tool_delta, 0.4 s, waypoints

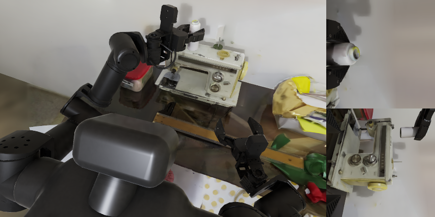R 270 639 486, -5 8 100, 100 0 5, 108. L 131 433 751, 62 21 76, 78 0 -63, 41. Camera 822, 0 77 64, 100 0 0

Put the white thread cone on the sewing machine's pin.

L550549591497500501459
